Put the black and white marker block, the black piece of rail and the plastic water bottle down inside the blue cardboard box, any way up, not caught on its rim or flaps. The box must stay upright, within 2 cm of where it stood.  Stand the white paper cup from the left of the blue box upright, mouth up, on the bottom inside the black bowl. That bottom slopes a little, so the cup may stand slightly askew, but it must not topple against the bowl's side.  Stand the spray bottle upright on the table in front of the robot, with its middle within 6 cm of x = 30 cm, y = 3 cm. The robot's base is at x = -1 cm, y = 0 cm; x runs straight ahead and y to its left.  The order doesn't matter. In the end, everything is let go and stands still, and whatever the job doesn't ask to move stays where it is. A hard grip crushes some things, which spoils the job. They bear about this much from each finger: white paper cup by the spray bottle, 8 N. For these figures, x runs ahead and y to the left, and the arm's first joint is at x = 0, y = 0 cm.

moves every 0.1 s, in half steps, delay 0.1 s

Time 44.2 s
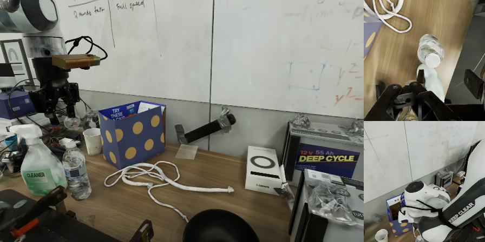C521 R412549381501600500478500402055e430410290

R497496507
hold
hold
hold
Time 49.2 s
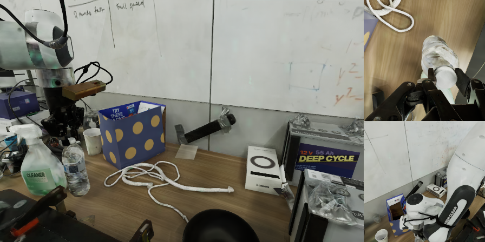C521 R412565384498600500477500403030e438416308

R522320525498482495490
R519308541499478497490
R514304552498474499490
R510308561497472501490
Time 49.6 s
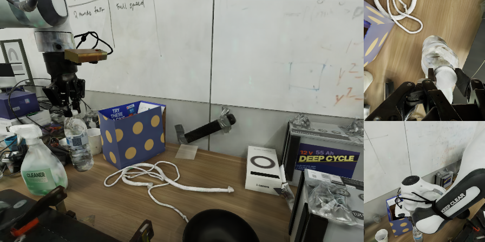C521 R416542389501600501482502402030e431410292

R507312567496470505490
R510322579495470506490
R513330592494468508490
R520350612494466508490
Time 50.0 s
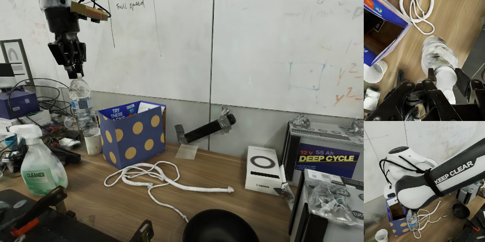C521 R420516399504600503494503400030e428409285

R526368632492462507490
R535402656490462507490
R542430675490462508490
R546460685489462510490
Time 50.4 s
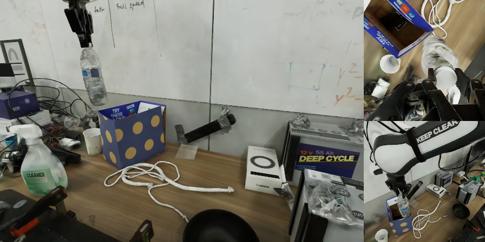C521 R425496415505600504509504400030e433411294

R546478690488462512490
R530522661490468513490
R517558633491474511490e539604652
R500592581491480509490e520576601
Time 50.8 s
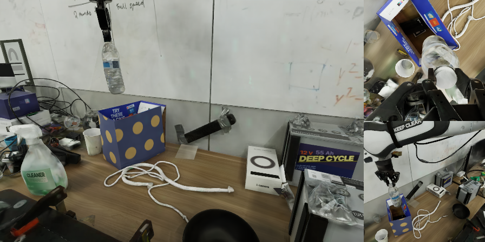C521 R434494438504600503523502403030e444420316

R490606542492484507490
R484608517496488505490
R484608506498490504490
R486612496499492502490
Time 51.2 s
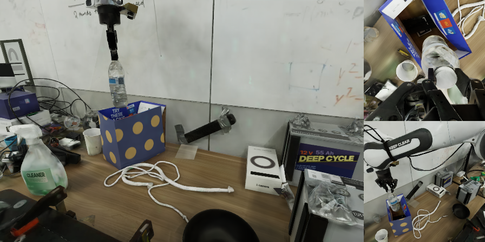C521 R434511445500600500527500404030e447428326

R489616491500492500490
R488620488500494500490
R488620488
R488620488
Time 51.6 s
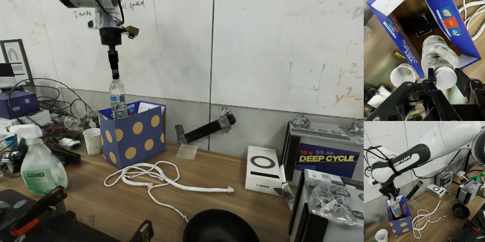C521 R434528443500600500529500404030e448431328

R488618488
R488612488
R488606488
R489594491
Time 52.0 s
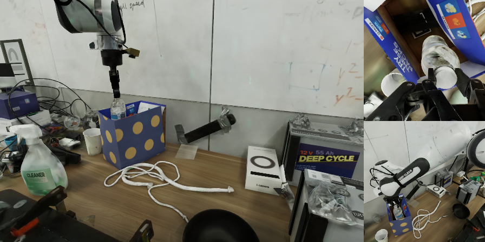C521 R433546441500600499530499405030e450434331

R490584493
R493570497
R493560501
R494554504
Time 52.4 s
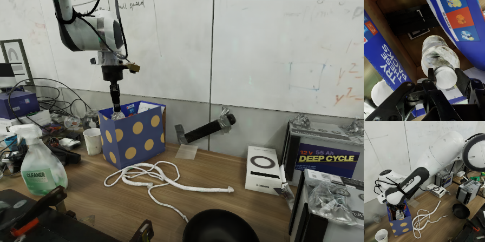C521 R432559438500600499530499405030e451438334

R493554506
R493552506
R493552506
R492538507
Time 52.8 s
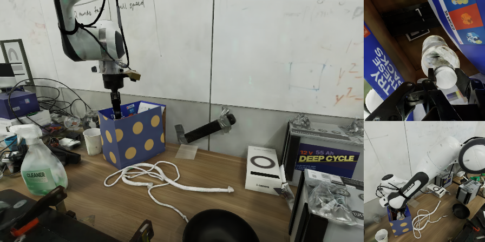C521 R432567438500600499530500405030e451440337

R494524508
R494510508
R496504509
R496502509
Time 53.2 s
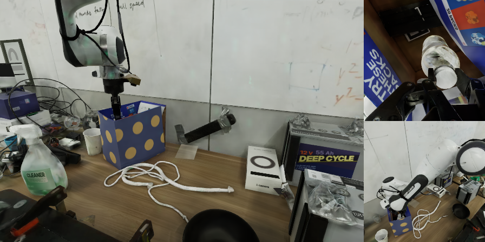C521 R432570437500600499530500405030e451442338

R498502510
R498502510
R499502508
R499502506500500500523
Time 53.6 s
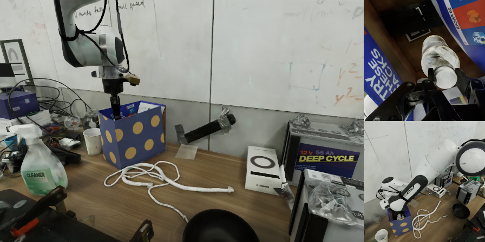C521 R431570438500600500530500405030e451442338

R500502504499500502523
R501502503499500502523
R500502500499500502516
R501500498500500500508
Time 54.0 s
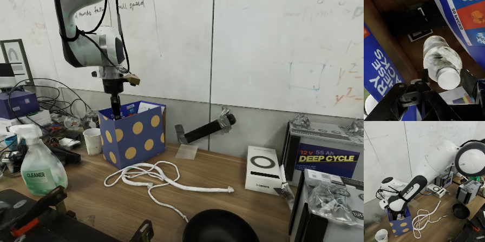C521 R431570439500600500530500405048e451443339

hold
R502498496
R502498496
R502498496
R502498496
R502498496
R502498496
R502498496
R500498496
R500498496
R500498496
R500498496
R500498496
R500498496
R499498497
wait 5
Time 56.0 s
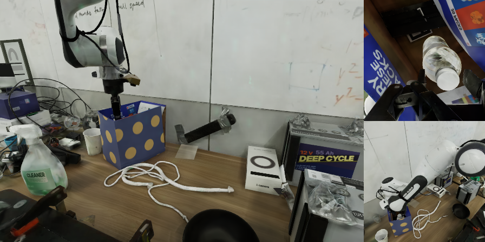C521 R432570439500600500530500405053e451443339

hold
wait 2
R500476500
R500452500
R497412497
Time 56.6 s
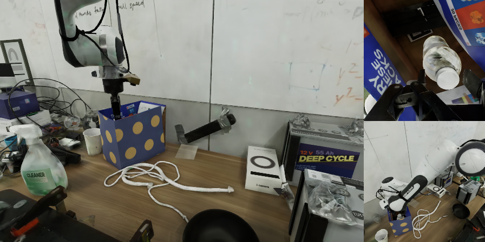C521 R431569439500600501530501405053e451442338

R496380489
R471372458493500501513
R445378431493502501513
R411406396493502501511
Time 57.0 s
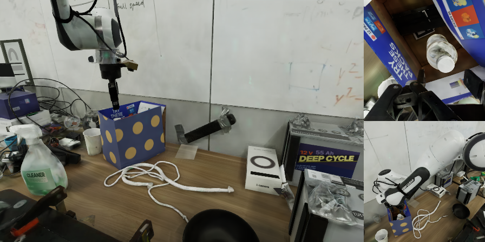C521 R430554440501600503530503405058e449435332

R391430372493504501500
R382448354493506501500
R381452352496508500500
R383452357497508501500
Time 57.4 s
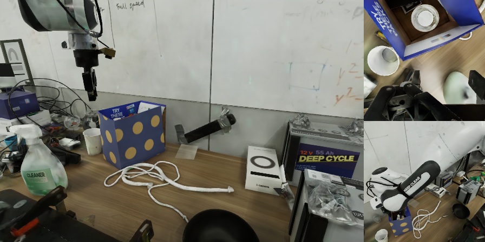C521 R413543424500600500529500404066e443424321

R382450363500508500500
R386448369500508500500
R387448376502508501500
R401452394502508501500
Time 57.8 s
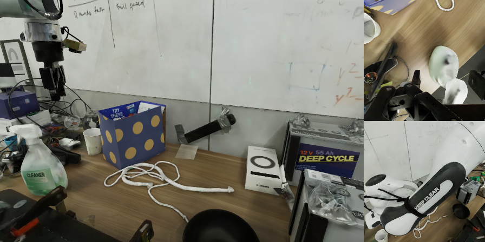C521 R394538404501600499527498404066e435415307

R412454408504508502500
R434462433503506503500
R450468451503506503500
R468476474
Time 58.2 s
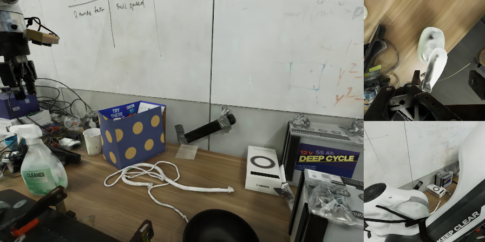C521 R382533389502600499525499403066e428411296

R478482490
R480486500499502506500
R480488504499502506500
R480488504
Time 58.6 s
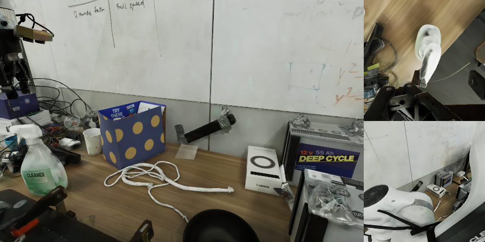C521 R381532387502600500523499403066e427410292

R484490506
R489490506
R495494506
R500496504
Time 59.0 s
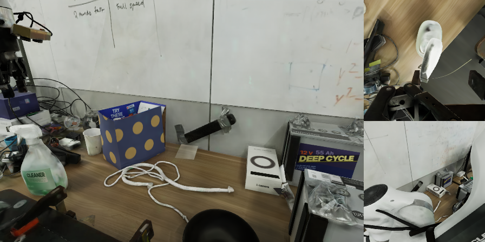C521 R379531387500600500523500403066e426410291

hold
hold
hold
hold
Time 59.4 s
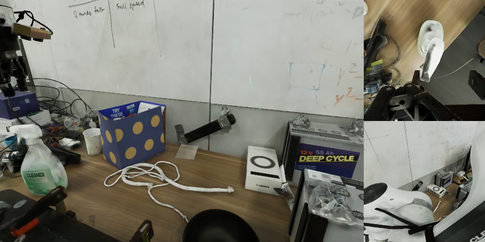C521 R379530388500600501522501403066e426410291

hold
hold
hold
hold
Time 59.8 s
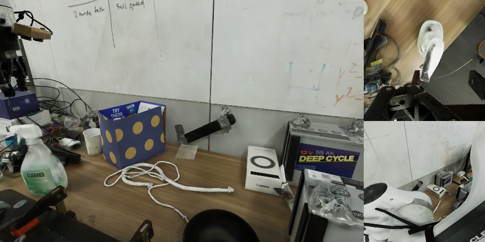C521 R379530387500600501523501403066e426410291

hold
hold
hold
hold
